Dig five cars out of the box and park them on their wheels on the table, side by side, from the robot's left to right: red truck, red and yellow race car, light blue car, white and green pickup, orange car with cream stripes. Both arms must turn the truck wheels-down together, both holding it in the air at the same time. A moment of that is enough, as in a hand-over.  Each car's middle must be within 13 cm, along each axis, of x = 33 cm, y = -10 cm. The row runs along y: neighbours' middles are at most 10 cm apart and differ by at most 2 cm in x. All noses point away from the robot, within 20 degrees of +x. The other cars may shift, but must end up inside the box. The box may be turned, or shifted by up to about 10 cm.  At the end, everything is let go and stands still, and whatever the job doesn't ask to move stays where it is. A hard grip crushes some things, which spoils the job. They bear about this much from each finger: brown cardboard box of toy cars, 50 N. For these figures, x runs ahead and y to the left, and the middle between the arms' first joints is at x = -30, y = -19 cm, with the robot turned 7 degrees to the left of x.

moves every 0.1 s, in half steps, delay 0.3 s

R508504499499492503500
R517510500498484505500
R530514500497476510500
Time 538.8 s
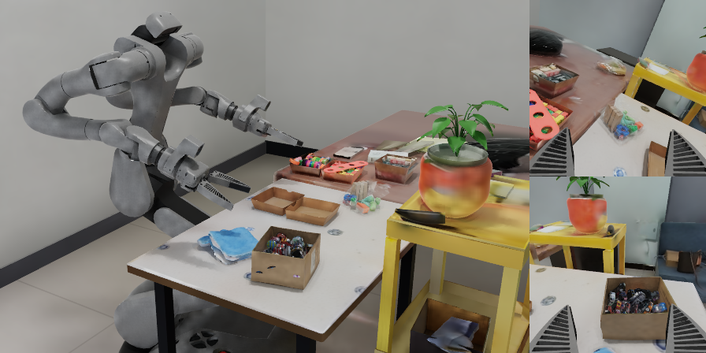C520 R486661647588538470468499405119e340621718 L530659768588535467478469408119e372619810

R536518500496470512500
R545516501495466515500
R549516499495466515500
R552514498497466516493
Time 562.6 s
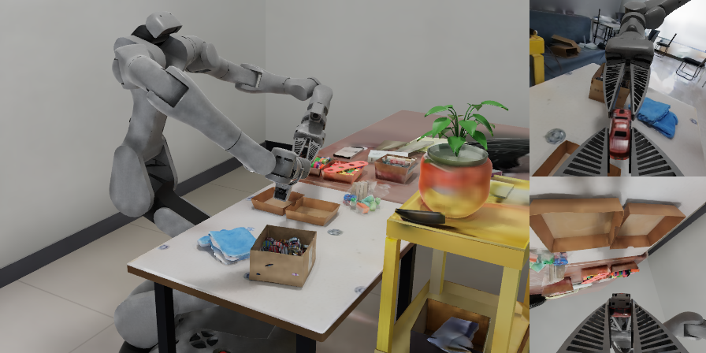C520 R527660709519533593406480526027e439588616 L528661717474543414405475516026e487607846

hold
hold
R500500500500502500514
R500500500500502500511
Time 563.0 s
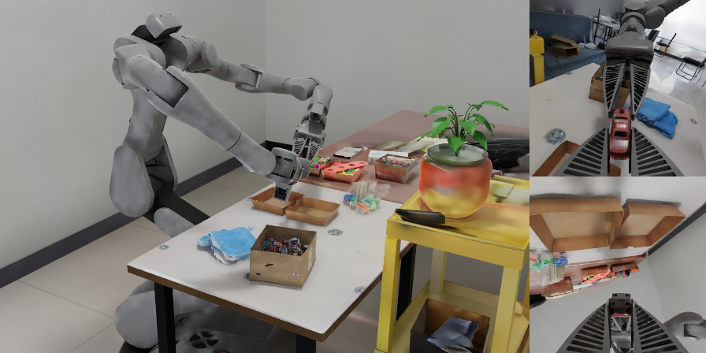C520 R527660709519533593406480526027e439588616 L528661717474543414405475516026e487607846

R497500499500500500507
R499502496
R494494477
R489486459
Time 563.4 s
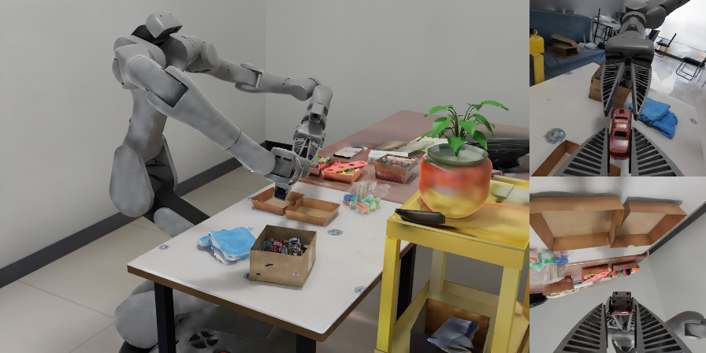C520 R527660709520533593406480527037e438588616 L528661717474543414405475516026e487607846

R494488455500508506500 L509504497502492499500
R497494463499516515500 L517510494506484500500
R498496471500524523500 L523524494511476500500
R501494474501528527500 L530530493513470500500
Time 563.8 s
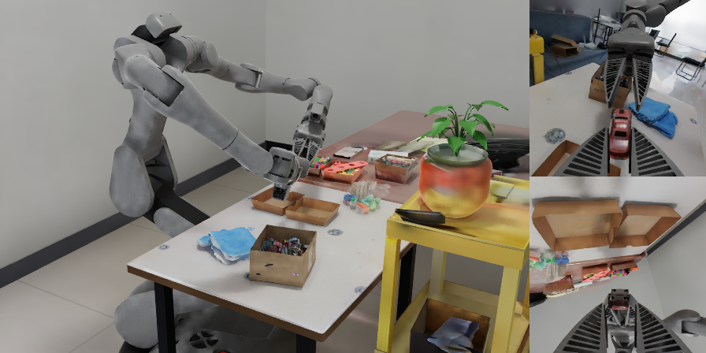C520 R525658703520533592406479528037e435587614 L530661716476543413404475514026e487607846

R499496475501528527500 L531534493513466500500
R500498477501528527500 L531536491515466499500
R500500477502528529500 L533540490515466499500
R498500477500526530500 L536536487513468500500e490552489
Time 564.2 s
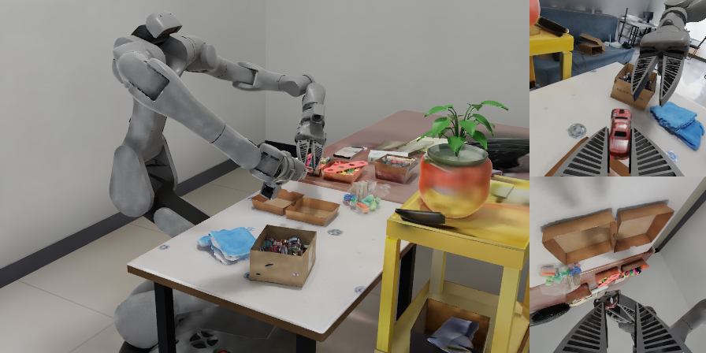C520 R525659698530537588419462544037e427582612 L537664714496549413403477492026e484607848

R498502477500526528500 L543538484510468498500e496566478
R498502477501528527500e466494495 L548540480510466498500
R497500486502516516500e478500497 L526522484506480500500
R498500490500512513500 L528518483504486499500
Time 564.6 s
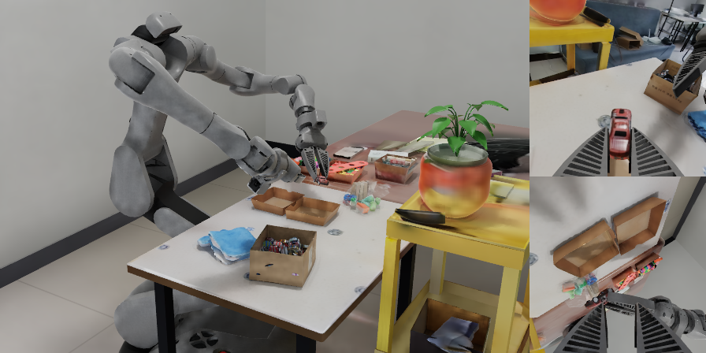C520 R526659693539544581438447558037e421579611 L547672712518557420408480465026e482613847

R502502487500516517500 L550530484508480497500
R497504486501516519500 L556536484508478497500
R496506482501518521500 L558530483507476495500
R497506480500522523500 L563536486509472497500
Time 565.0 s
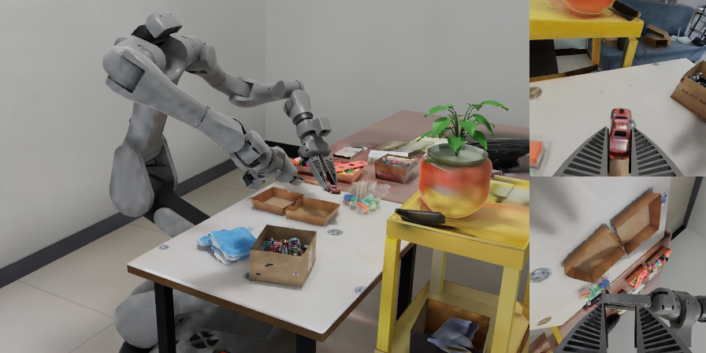C520 R526660690543549576454440565037e417577610 L555679710530562427415484450026e483623840

R496504484501516519500 L548528485506480498500
R496504482501518521500 L543522484506476498500
R497512474501524525500 L549528489509468497500
R493512470501526527500 L537528480510466498500
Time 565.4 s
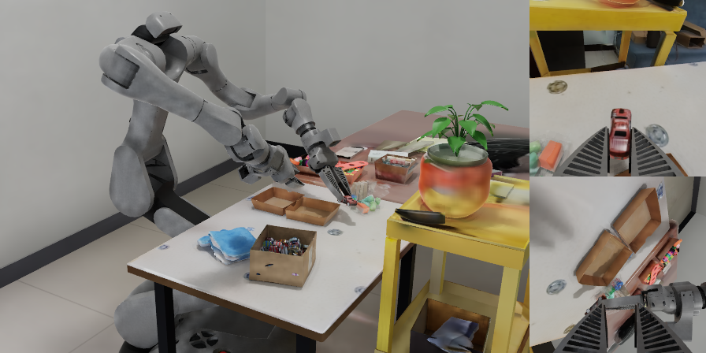C520 R526661686545555570471434570037e415576610 L565686707543564436424488437026e486632830

R493510470502526529500 L534524481510466498500
R495510468500524530500e505480502 L526518484509468497500
R495514463500524528500 L519516487508472497500e495532421
R494514460501526527500 L509522488504482499500e493520451
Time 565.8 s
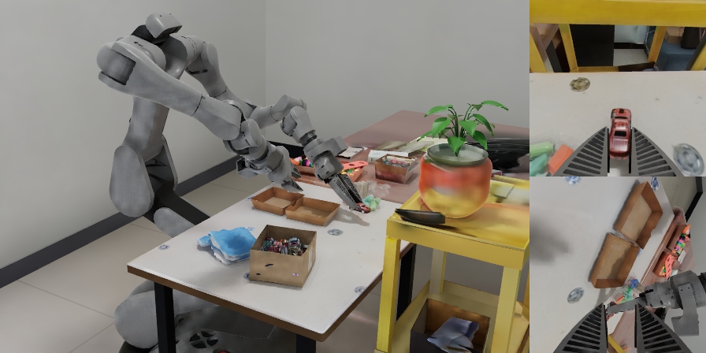C520 R526663680547563562499430571037e414574610 L575691706558567455442496419026e486641816

R495514457501526527500 L505528492502492499500
R496514455501526527500 L502530499
R493516451501528527500 L501528502
R492516450501528525500 L499518504500498500514e485510495
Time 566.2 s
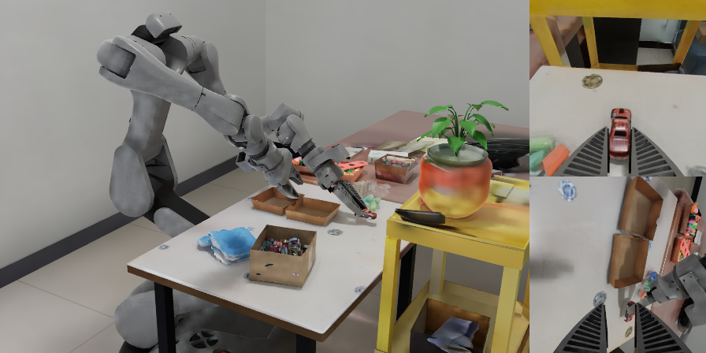C520 R525666672544571554526432568037e415571611 L577696704565568466453500412026e485647805

R493516447502530523500 L500508506500498500512e484512491
R497516446501532521500e484516497 L496504501501500502507
R498514448501534521500e480522497
R496514455504536518500 L491486505
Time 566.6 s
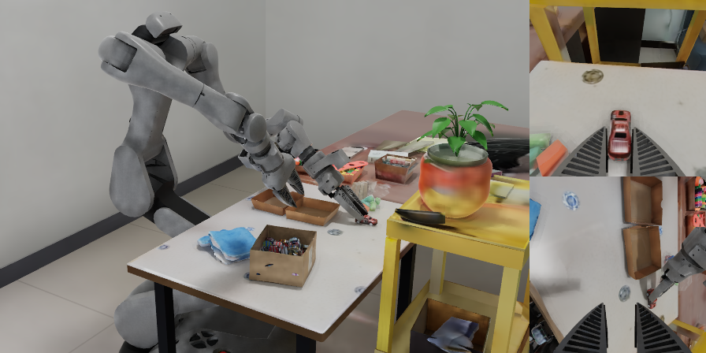C520 R524670663541578547552438558037e415569611 L578699704565568466454500411037e484647805

R494514460502534516500 L483472511
R494512466502536516500 L473458512496500495500
R497508469502536516500 L469448514495500491500e457522516
R497508475501534515500 L468444518494500489500e451522518
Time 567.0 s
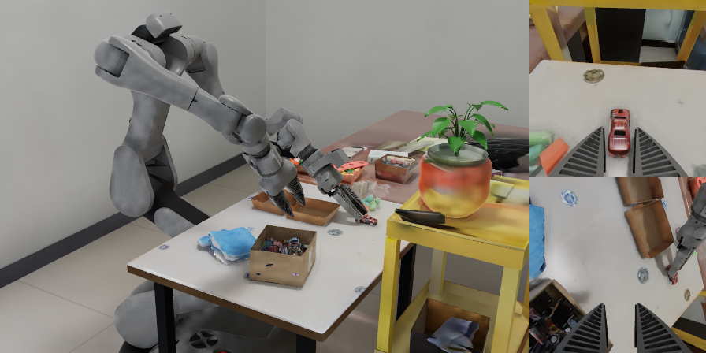C520 R523673653540584538573446542037e412571610 L576696705565568466454500411037e481649805

R498506482500528513500e489510500 L471450515496502489500
R495506487500522511500e491512499 L478460515496502489500
R494510489502524510500 L485468516497500492500
R495508491502526512500 L490472512e476512498
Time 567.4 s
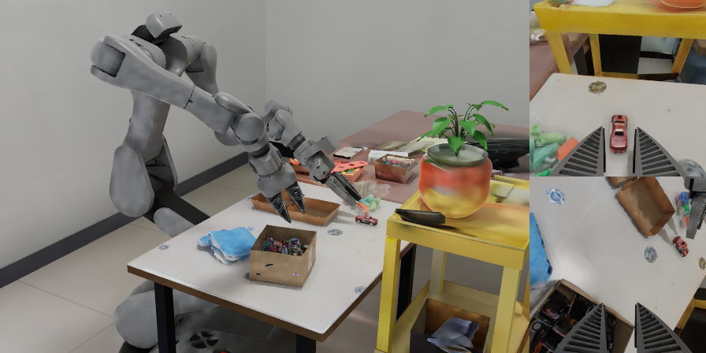C520 R523674647539588529586454523037e409571610 L571684707570561463453499412037e475652807

R497504492500522511500 L490478508499500496500e478512491
R501500496499510504500 L492488503
R498502494501518508500 L495500504
R497504491501530515500
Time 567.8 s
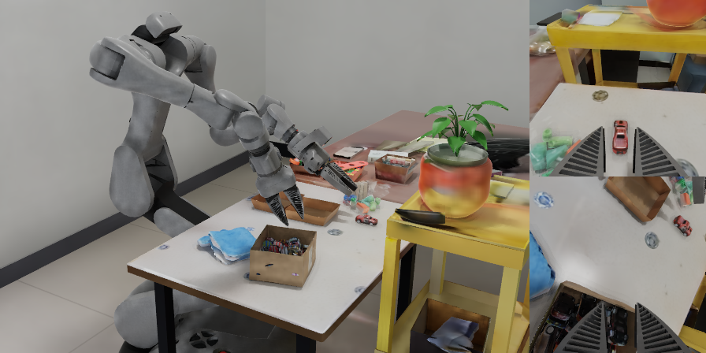C520 R522676645536590523592461507037e410571610 L568678709572557462453500412037e471653810

R494508489501534519500
R491512493501530519500
R492510495498518513500
R494510494498520513500
